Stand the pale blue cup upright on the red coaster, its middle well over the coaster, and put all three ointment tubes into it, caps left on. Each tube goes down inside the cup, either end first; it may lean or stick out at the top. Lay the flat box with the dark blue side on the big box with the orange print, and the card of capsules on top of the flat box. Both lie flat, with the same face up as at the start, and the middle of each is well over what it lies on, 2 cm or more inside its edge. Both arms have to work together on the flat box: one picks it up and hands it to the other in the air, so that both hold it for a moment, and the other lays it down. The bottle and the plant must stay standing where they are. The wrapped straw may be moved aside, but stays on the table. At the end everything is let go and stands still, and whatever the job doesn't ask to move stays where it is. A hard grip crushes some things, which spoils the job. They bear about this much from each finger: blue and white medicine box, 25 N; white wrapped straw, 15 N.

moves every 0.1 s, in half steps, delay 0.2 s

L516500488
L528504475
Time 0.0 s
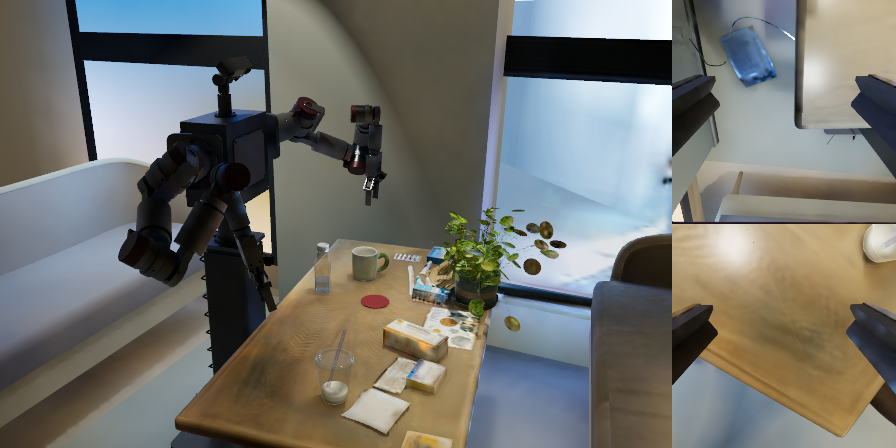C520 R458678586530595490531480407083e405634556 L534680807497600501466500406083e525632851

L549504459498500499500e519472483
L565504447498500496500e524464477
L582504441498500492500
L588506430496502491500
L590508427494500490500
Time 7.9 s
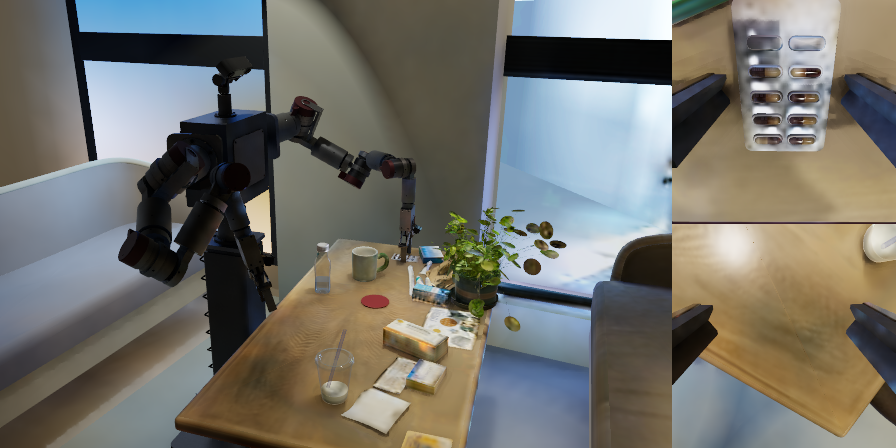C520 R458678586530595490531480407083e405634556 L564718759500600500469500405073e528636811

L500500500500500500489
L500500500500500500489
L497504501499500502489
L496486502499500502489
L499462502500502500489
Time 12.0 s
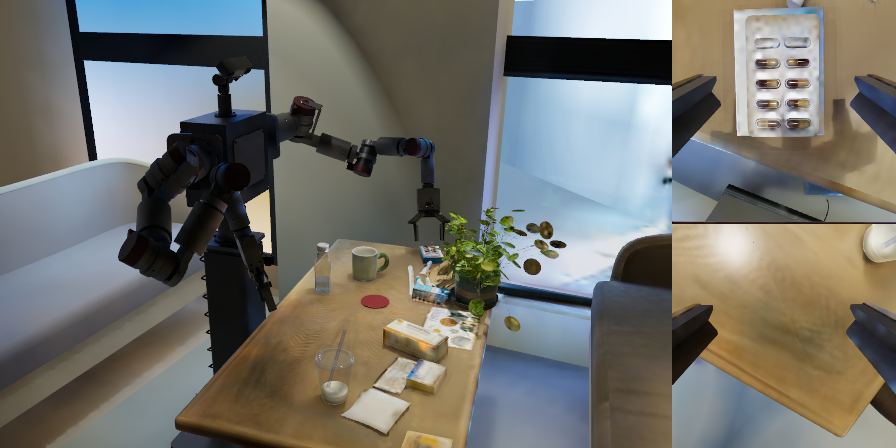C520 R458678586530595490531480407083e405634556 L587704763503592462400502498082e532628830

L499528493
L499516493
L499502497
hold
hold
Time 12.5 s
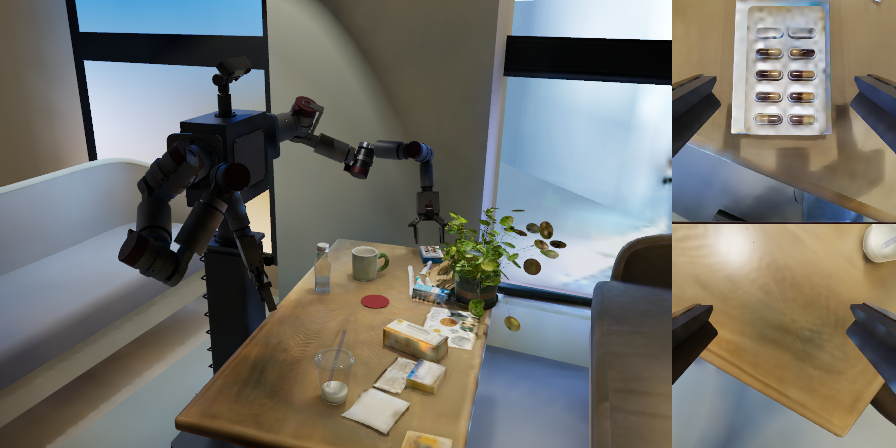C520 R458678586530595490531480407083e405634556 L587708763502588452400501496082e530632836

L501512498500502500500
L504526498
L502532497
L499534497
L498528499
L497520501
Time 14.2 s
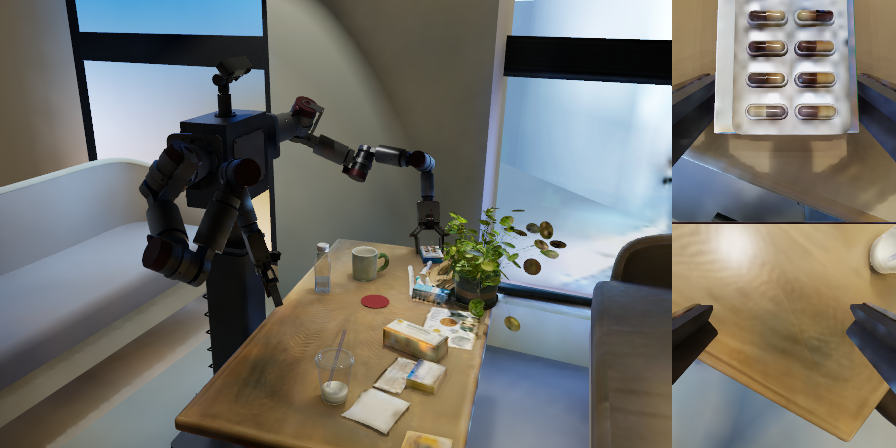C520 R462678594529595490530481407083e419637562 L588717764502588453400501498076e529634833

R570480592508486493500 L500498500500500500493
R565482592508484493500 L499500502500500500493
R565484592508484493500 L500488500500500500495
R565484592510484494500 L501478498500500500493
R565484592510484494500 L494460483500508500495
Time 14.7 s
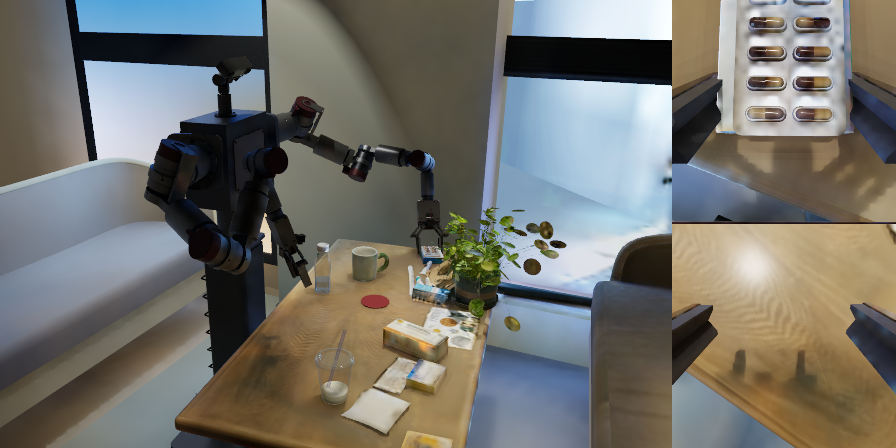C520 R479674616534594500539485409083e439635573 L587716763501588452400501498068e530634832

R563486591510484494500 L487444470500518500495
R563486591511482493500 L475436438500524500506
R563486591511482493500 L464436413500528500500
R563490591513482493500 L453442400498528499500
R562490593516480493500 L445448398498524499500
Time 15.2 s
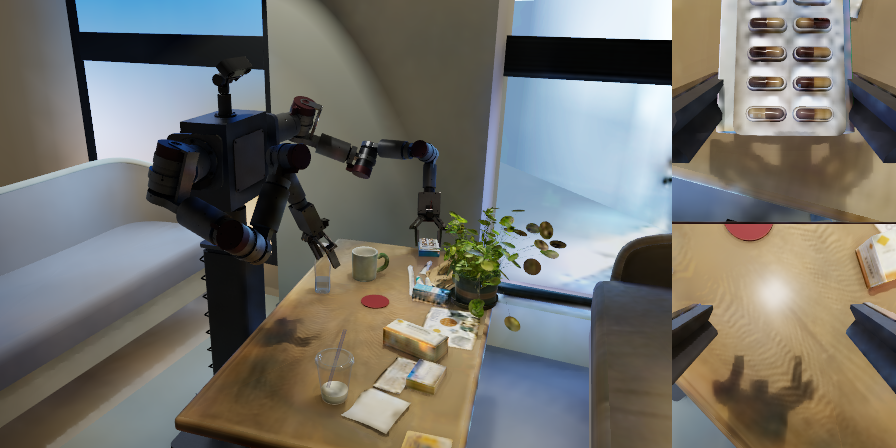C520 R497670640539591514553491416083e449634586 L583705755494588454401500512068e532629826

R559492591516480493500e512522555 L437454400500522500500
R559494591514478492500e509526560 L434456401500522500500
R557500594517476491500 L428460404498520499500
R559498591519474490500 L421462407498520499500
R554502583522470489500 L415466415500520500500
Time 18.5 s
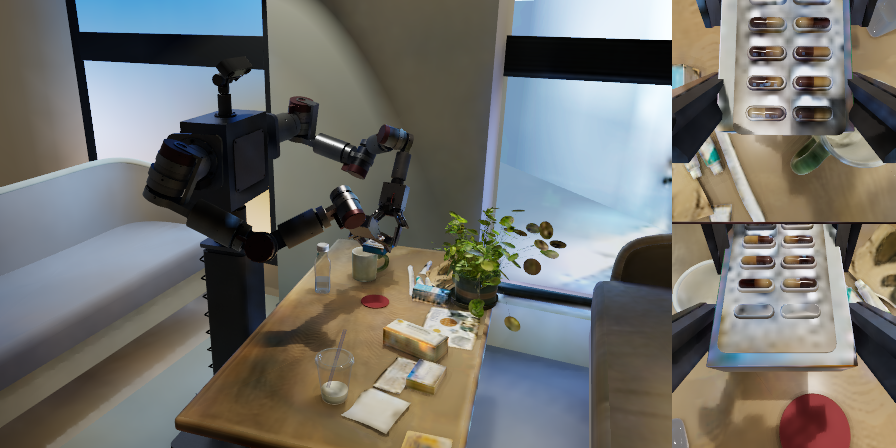C520 R534681697534570563587501451076e451647619 L537681702476588458413500549068e529621793

R498500499500500500493e494506515
R496502502500500500493
R499500502500500500495
R500500500500500500495
R501500498500500500506
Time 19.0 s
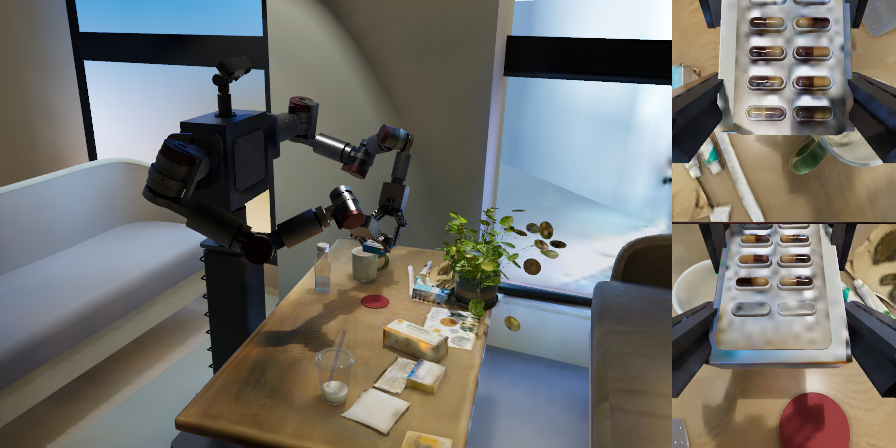C520 R534681696534570563587501451071e450648621 L537681703476588458413500549068e529621793

L500500500500500500516
L500500500500500500516
R498500499 L500498500500500500511
hold
L504488505
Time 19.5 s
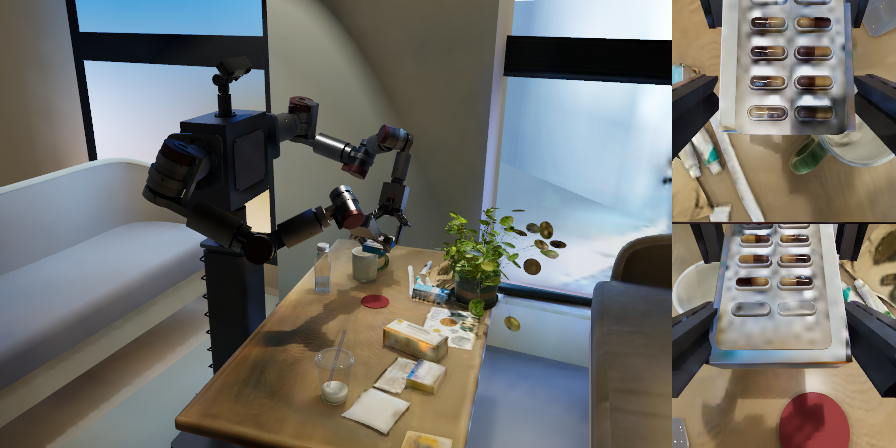C520 R534681696534570563587501451071e450648621 L537681703476588458413500549082e529620793

L506476510
R491500483e488512505 L511460518
R483500470e482518495 L515450522
R485504453500518500500 L524456530501498498500
R493504436500534500500 L534466538502494497500
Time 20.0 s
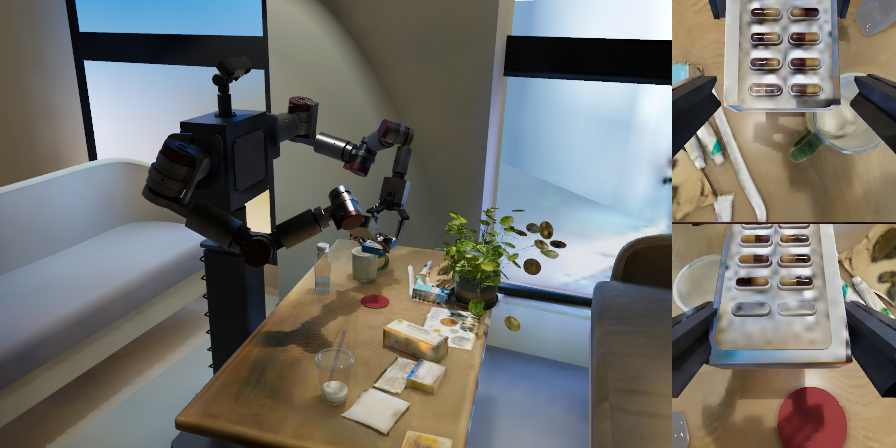C520 R532680694534570563587501451071e448650621 L538676705476588459413500549082e530618794

R499510424500542500500 L550486549503488495500
R505514413497550501500 L565504560504486493500
R509514406497550501500 L571522565506488494500
R513512404498546499500 L573530566505488496500
R518514400498546499500 L572536564505486496500
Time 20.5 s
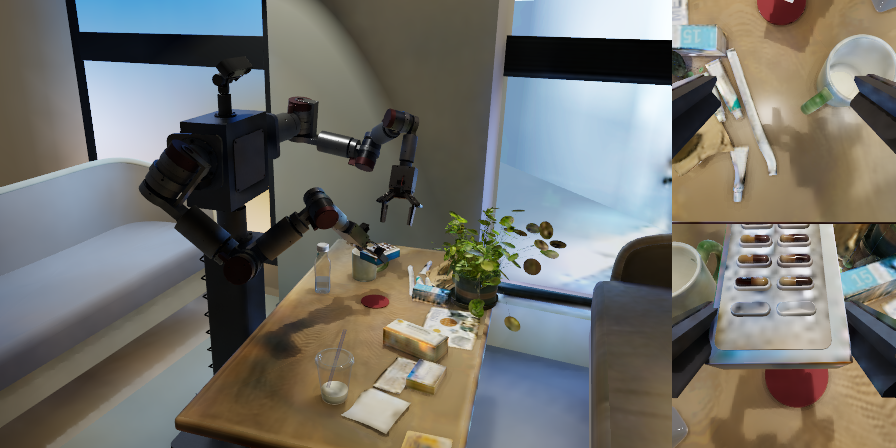C520 R532681676554570546564502423071e438659616 L550671717484590459409502542082e534615802

R520514399497546501500 L571542561505488496500
R521514397497546501500 L569548557505488496500
R521514397498546499500 L568552555505488496500
R523518398498544499500 L562560549505488496500
R524518401497544501500 L558562544505486496500
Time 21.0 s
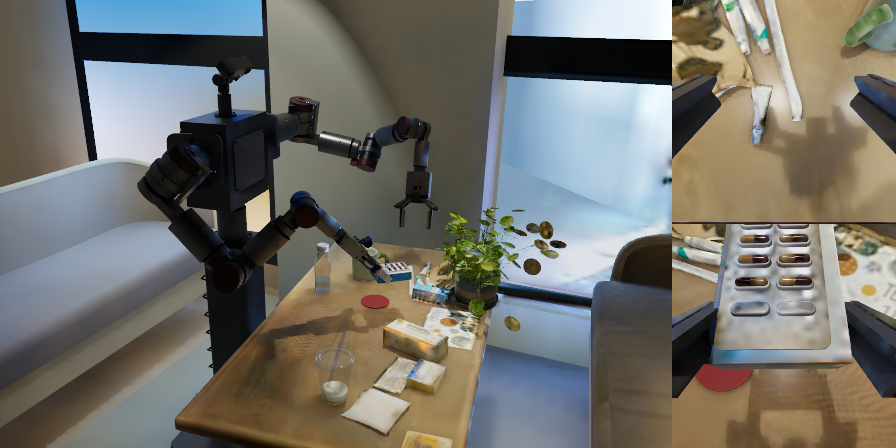C520 R538685648569570518523501403071e432663615 L569682733492592461405505532082e535618810

R523518403499546502500 L543562526505488496500
R524518405500546500500e513492505 L528560511505490496500
R524520413498548499500e519490511 L512546500
R523520414496550500500 L499532493
R521520431497548501500 L497516494
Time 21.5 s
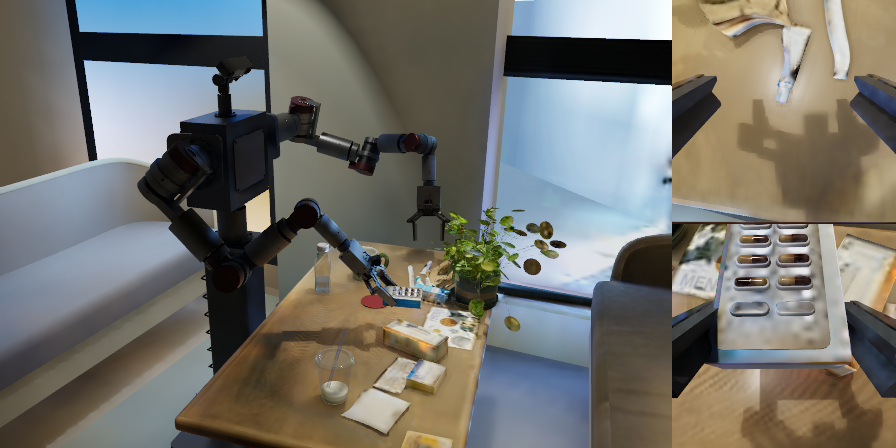C520 R544690621569571486478502402071e433663617 L582697741500593464403508522082e534622812

R517520445498546499500 L498504499
R513520464498536499500
R511518476497526501506
R508520486499516502500
R505522496500506500500
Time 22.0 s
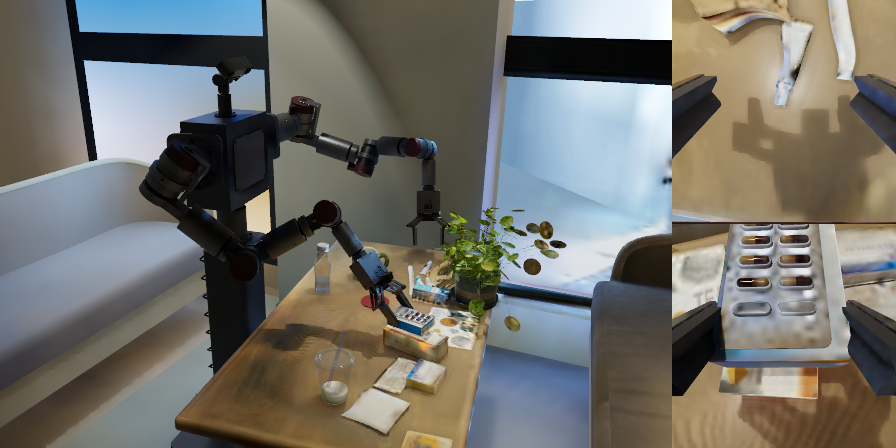C520 R547697604557571458440501420069e440658624 L582700740500594465403508521082e534624811

R503520499
R500518500
R500510500
hold
hold
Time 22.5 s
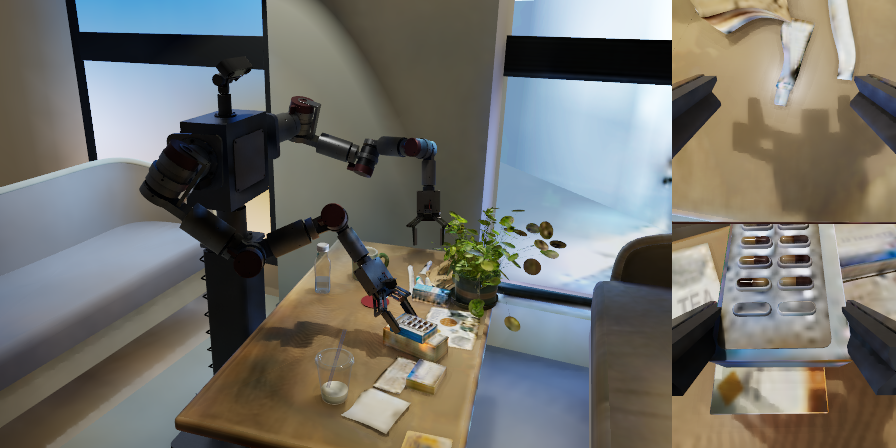C520 R549701603555570455436501423068e442656626 L582700740500594465403508521082e534624811

hold
R500498500500500500514 L500508496500500500493
R500500500500500500514 L499514493500500500493
R499500502500500500510 L498522487500500500486
L499530486499502502486
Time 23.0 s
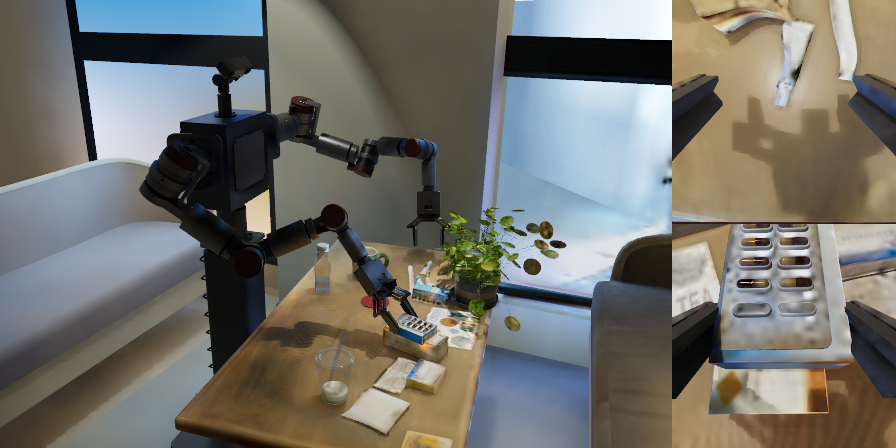C520 R549701603555570455436501423076e441657626 L582701739500594465403508521079e533624810

R491486508 L497532485499502502486
R479474516 L497528485500502500486
R463458525 L499526490500502500486
R450444531 L498522492500500500486
R439444523 L498518495500500500486
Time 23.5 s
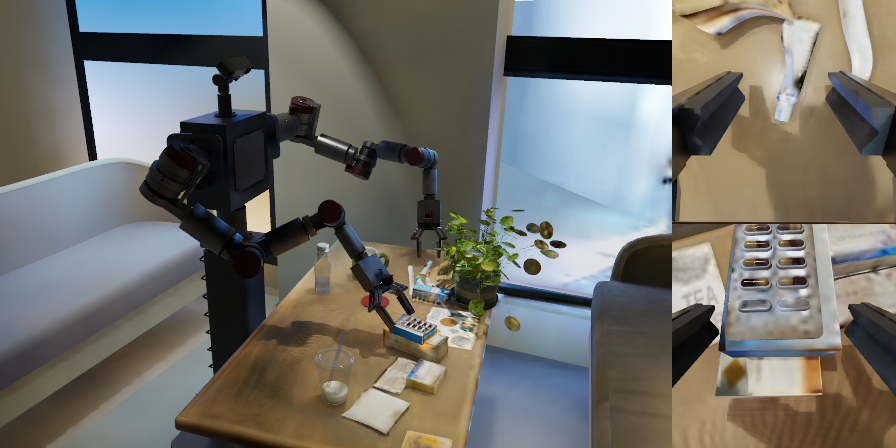C520 R546697605554570455435501424081e440657627 L582708737499594465403508523053e532625805

R431448509 L498516496500500500489
R444464501 L498512496500500500495
R461478496 L499512497
R480490498 L501506498
R496498500
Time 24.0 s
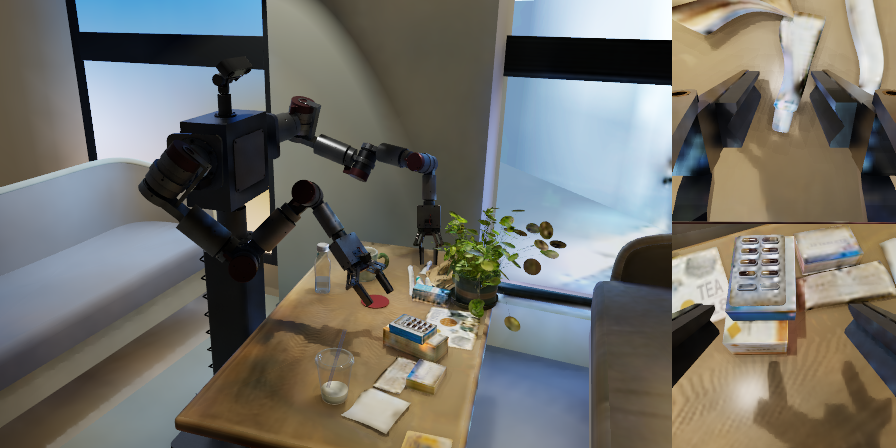C520 R531684609555570455436501423081e437660628 L582713735499594465403508523035e531626803

hold
hold
L498500499499500502493
L500500500499500502493
L500500500500500500486
L500502500500500500486
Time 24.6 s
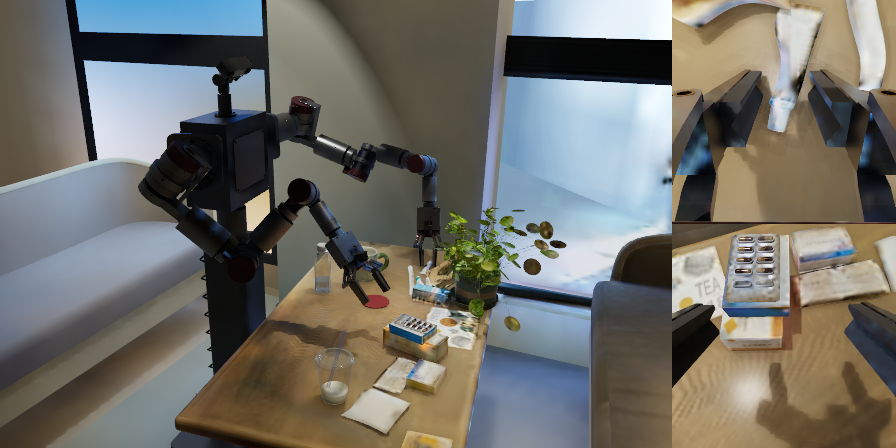C520 R529683609555570455436501423081e436661628 L582714736498594465403507523031e531626802

L501484507500500500486
L499464513500500500489
L497448517496518486491
L495436518494534474495
L483438518493550459495
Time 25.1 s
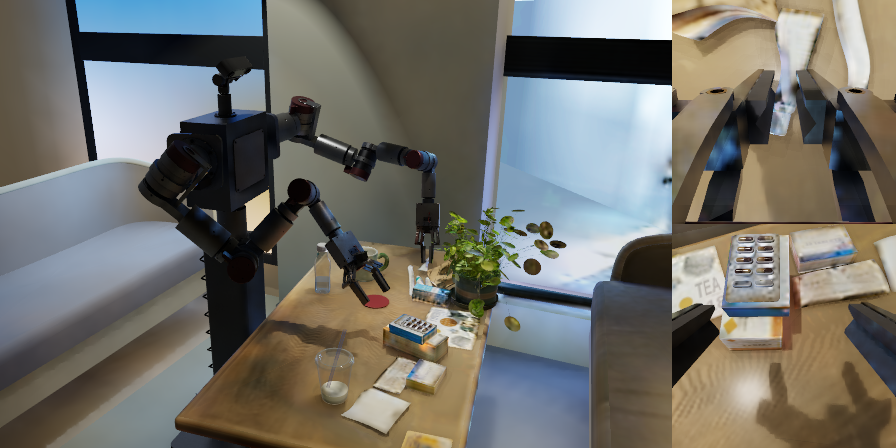C520 R529683609555570455436501423081e436661628 L581708735499593464404510527015e531626807

L474436506492564449495
L462440502497566445490
L456436496499562444490
L449436489502560444490
L441438483505558443490
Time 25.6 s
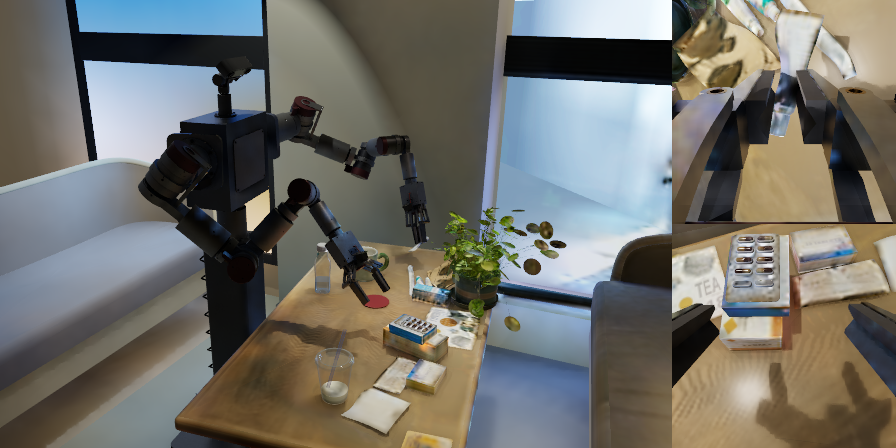C520 R529683609555570455436501423081e436661628 L573689735517587454444547568015e531631829

L434444479508556440490
L430448474511554440490
L423458470514552439490
L420464466516552435490
L418480463520550436490
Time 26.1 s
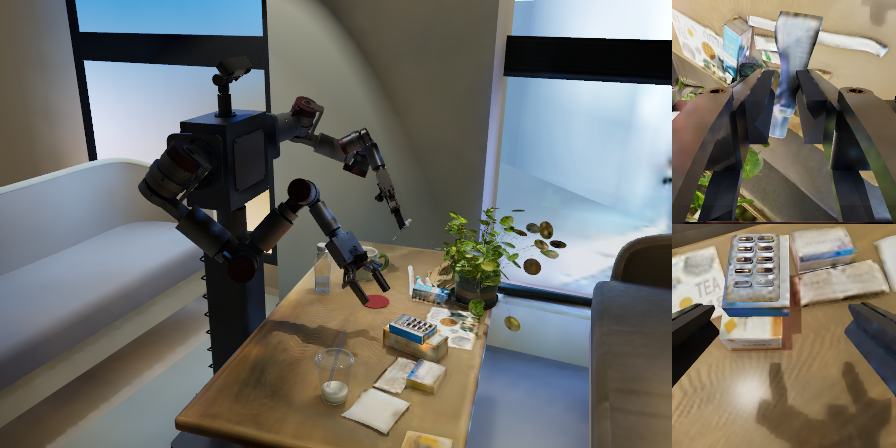C520 R529683609555570455436501423081e436661628 L555673729536576445517552584015e530632835

L413492460522546437490
L413504460520538445490e448588406
L413522460517530454490
L425532469510516478490
L448524478505508491490
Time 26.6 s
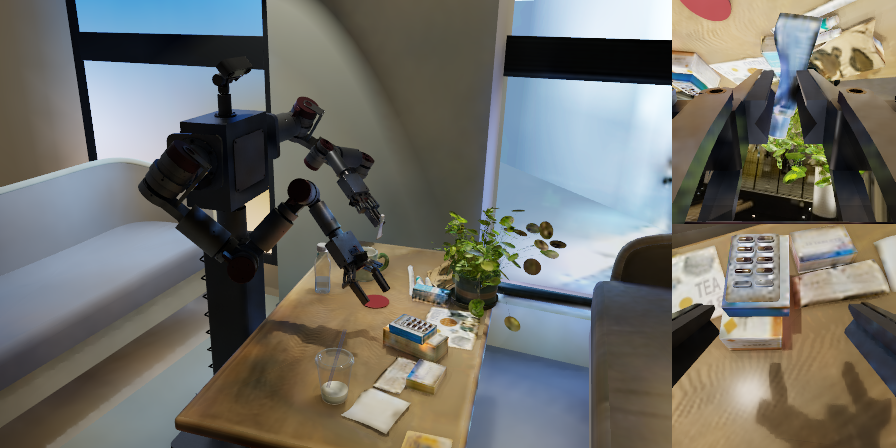C520 R529683609555570455436501423081e436661628 L534670720552561440570509571015e525640819

L475512488e475526483
L495506497e483518497
hold
hold
hold
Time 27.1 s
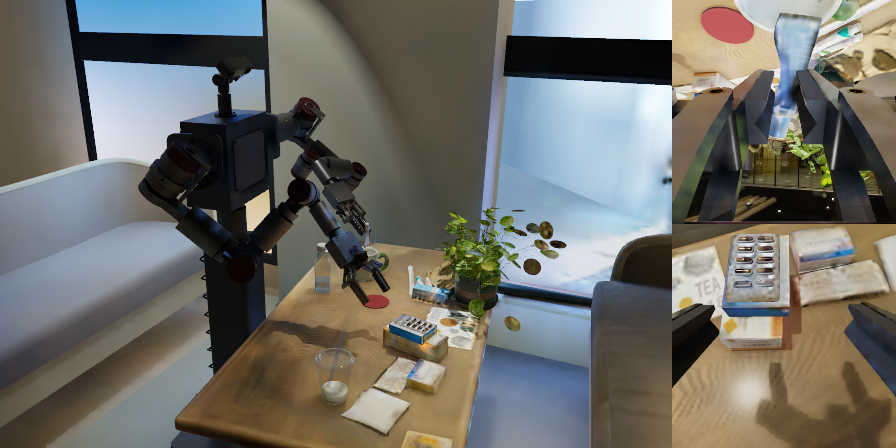C520 R529683609555570455436501423081e436661628 L525674716553559439575501566015e519648811

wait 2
L513504489
L523508479
L522522482501498498490
L516534488e487518511
L500552500e478528527
L489568512
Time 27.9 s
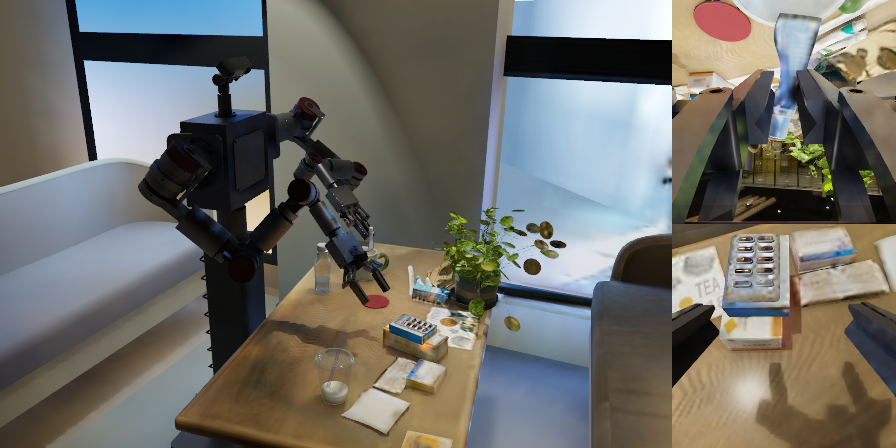C520 R529683609555570455436501423081e436661628 L528678712554559439575501567015e518648812

L489562515
L492548514
L494534510
L496526507
L498514503
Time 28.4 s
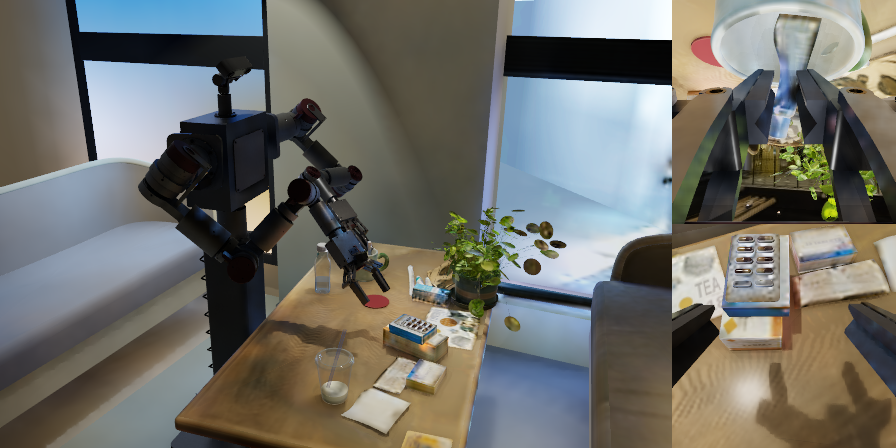C520 R529683609555570455436501423081e436661628 L527691714554559439574501567015e514653818

L499506502e491508504
Le492506502
hold
hold
hold
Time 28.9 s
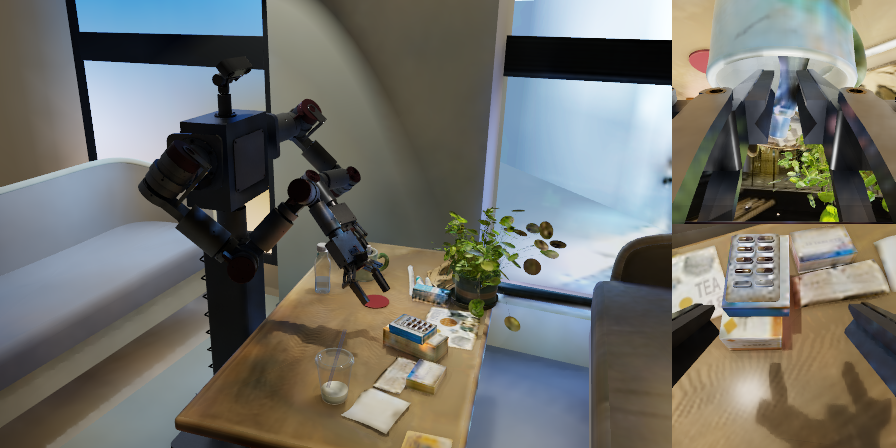C520 R529683609555570455436501423081e436661628 L526694715554559440574501567015e513655820

L500500500498500499514
L500500500500500500509
L499500502501500498506
hold
L489488512
L478478522
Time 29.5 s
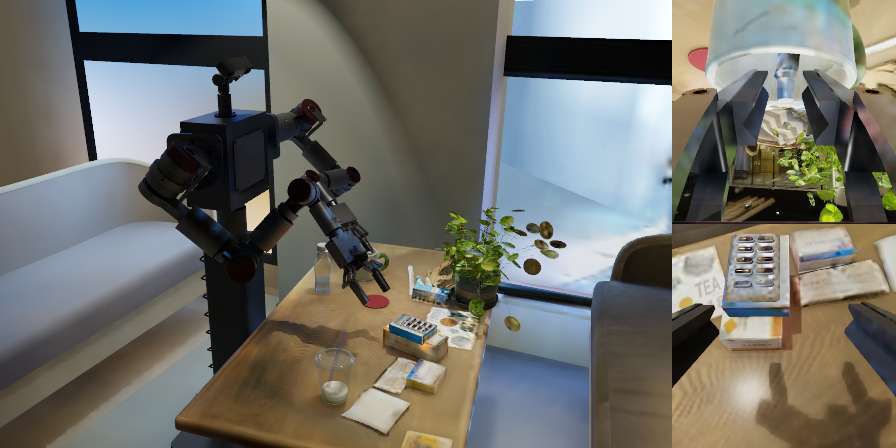C520 R529683609555570455436501423081e436661628 L527693715554558440574500567024e512655821

L476470530495496509500e477520517
L476464535488490516500e470524524
L492472530475476536500
L510478519465468554500
L532482513463462562500
